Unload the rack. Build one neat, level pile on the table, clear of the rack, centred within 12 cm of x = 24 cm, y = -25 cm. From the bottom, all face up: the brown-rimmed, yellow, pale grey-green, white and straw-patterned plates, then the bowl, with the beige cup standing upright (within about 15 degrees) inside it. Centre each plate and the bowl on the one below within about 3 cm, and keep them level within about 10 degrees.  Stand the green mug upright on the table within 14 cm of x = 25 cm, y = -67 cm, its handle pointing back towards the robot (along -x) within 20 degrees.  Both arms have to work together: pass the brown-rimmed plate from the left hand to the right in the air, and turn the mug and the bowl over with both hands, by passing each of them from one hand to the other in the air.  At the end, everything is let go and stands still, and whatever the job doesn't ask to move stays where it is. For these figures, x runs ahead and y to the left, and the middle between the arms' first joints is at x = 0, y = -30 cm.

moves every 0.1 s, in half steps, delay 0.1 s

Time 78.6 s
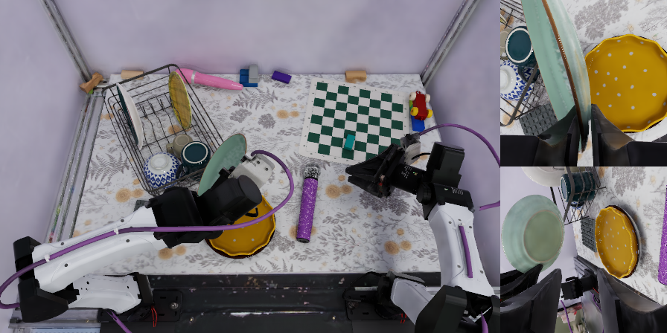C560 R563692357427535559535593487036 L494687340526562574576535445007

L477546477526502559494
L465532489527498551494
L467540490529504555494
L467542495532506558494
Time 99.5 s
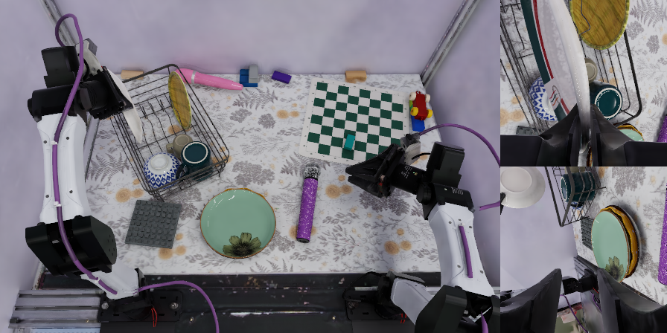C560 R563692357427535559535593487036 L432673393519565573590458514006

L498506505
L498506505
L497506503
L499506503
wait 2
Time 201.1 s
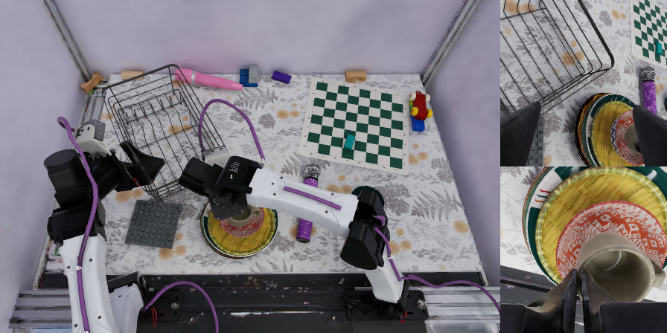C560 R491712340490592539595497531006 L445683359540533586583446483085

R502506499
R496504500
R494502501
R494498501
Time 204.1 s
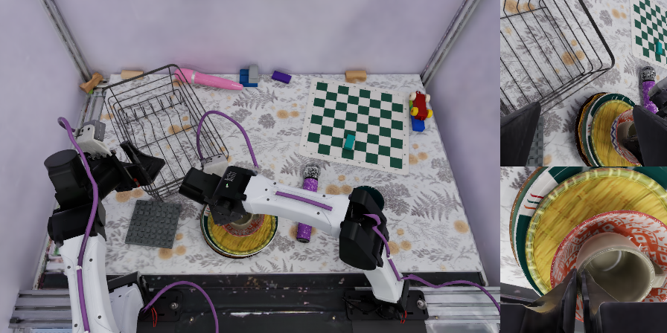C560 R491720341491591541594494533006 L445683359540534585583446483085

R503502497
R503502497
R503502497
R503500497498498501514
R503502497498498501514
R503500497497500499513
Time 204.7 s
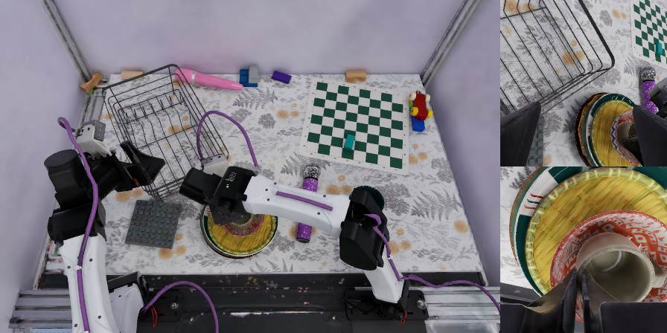C560 R491721341492591541594494533012 L445683359540533586583446483085

R496492500
R492488501
R492488501
R492490501
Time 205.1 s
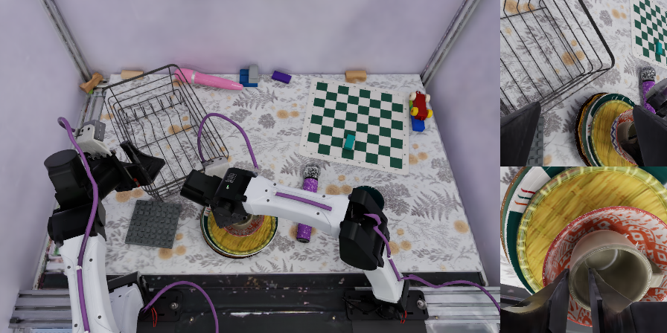C560 R492722340493591540594493533019 L445683359540533586583446483085

R493484499
R498480496
R499466494
R502460490
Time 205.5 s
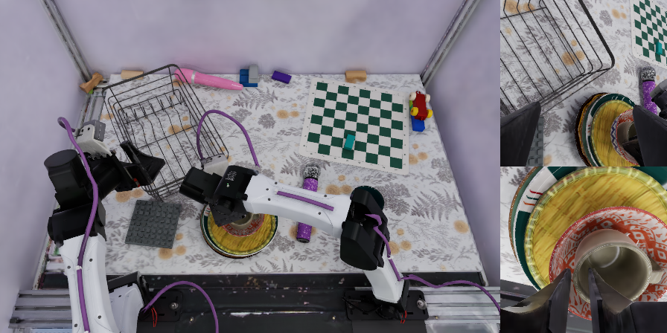C560 R491719341491591540594494533019 L445683359540533586583446483085

R505456487
R506456484
R517460484501502502500
R525462487501504506500
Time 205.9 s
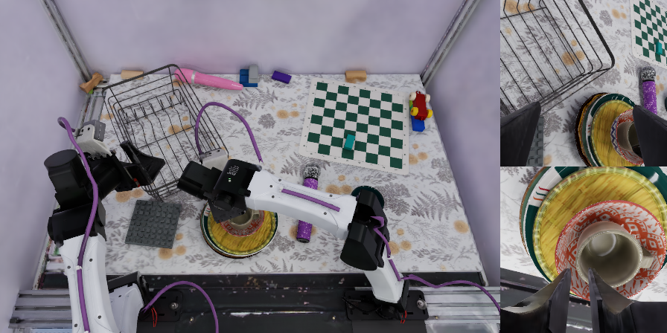C560 R491712340490591540594495534019 L445683359540533586583446483085

R550466493502506510500
R570468500501508513500
R583474509500510515500
R581476521501510517500
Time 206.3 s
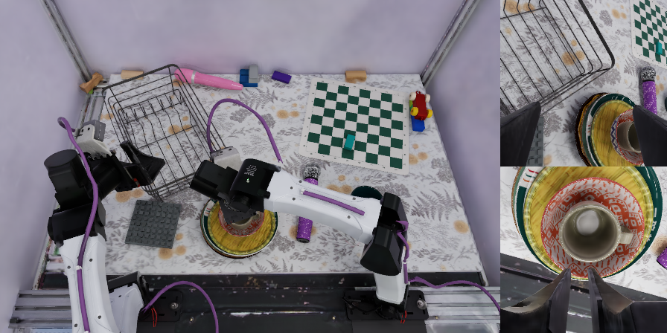C560 R498706337487590541594498533019 L445683359540533586583446483085

R578480529501508517500
R576484528499506518500
R568486525497504519500
R561488524497504519500
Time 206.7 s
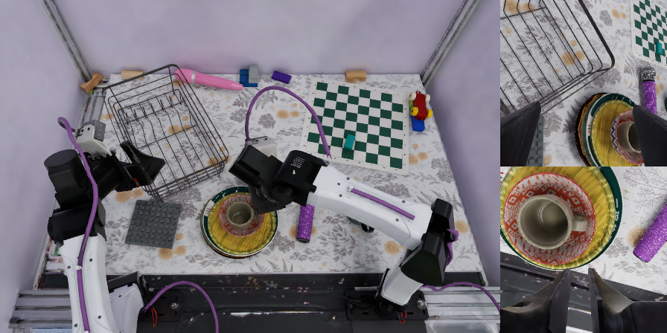C560 R513700340482589542596507527019 L445683359540533586583446483085

R548492520498502516500
R529500516499500512500
R521506513497498508500
R515508515496498506500
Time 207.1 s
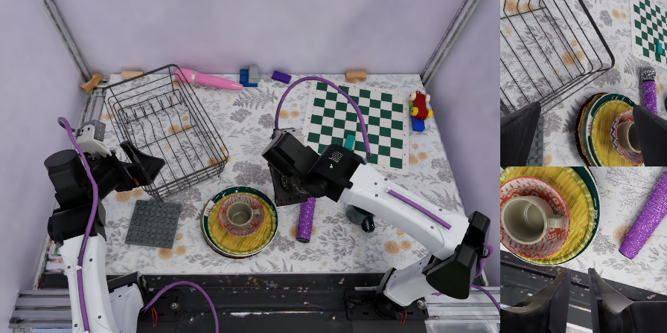C560 R522696342476587542596515524019 L445683359540533586583446483085

R517510514
R515508515
R514508511499498503500
R514510511
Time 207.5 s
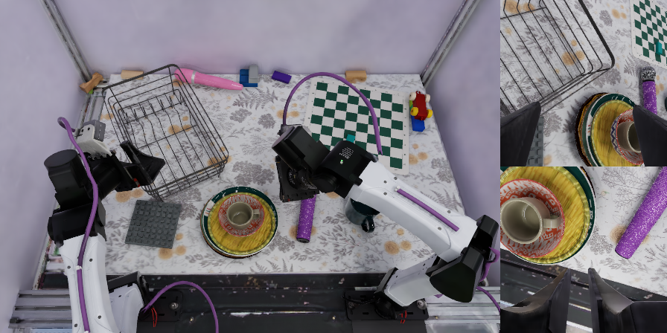C560 R525694344474587541596517524019 L445683359540533586583446483085

R516510511497500503500
R516510511
R510512509
R505516507
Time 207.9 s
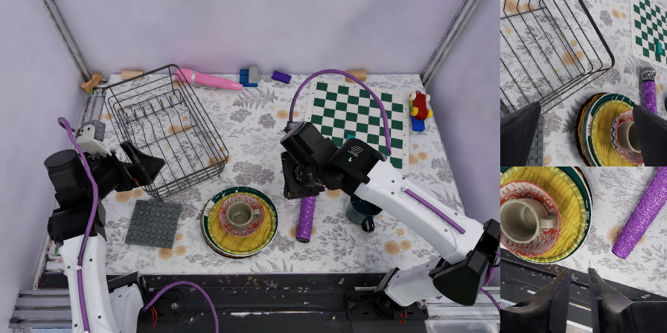C560 R527693345472587541595519523019 L445683359540533586583446483085

R502520504
R502520505
R502520505
R501518506
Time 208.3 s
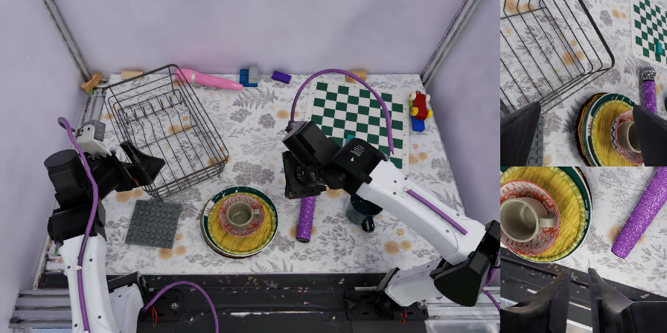C560 R528693344472587541595519524019 L445683359540533586583446483085

R499514507
R496506506
R494502507
R495504504
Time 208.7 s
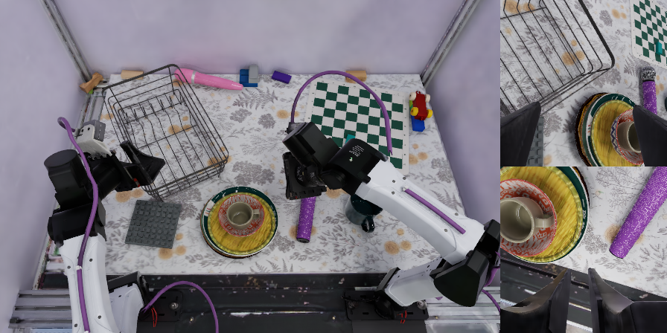C560 R528695345472587540595519524019 L445683359540533586583446483085

R499504503
R500504500
hold
hold
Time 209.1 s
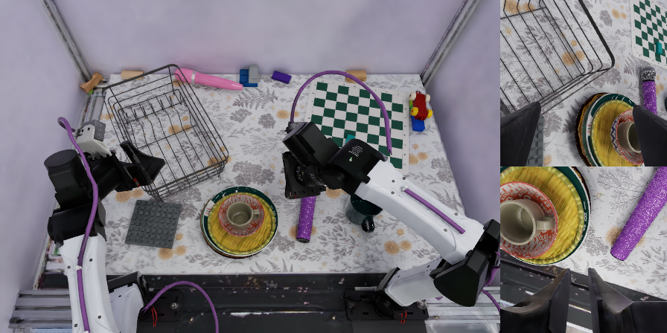C560 R528695345472587541595520524019 L445683359540533586583446483085

hold
hold
hold
hold
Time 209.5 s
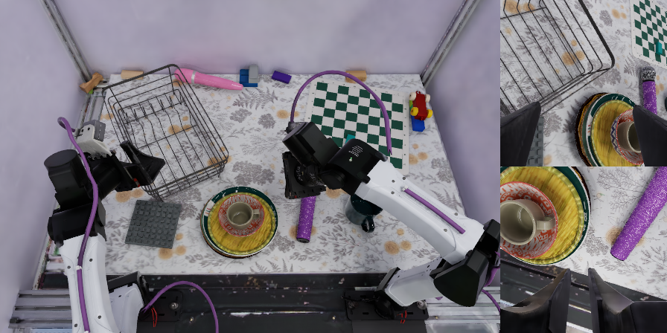C560 R528695345472587541595520524019 L445683359540533586583446483085

hold
hold
hold
hold
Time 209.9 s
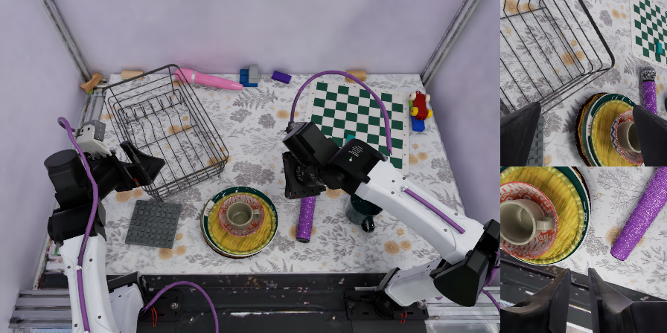C560 R528695345472587541595520524019 L445683359540533586583446483085

hold
hold
hold
hold
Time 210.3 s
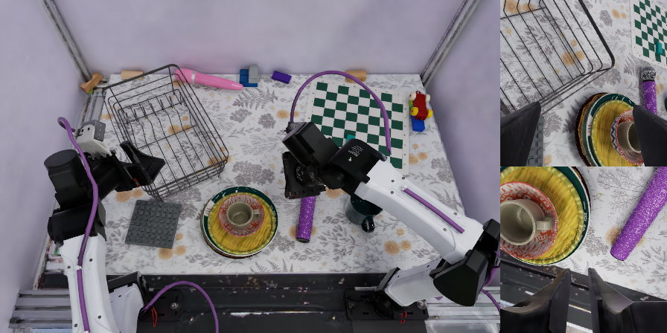C560 R528695345472587541595519524019 L445683359540533586583446483085

done
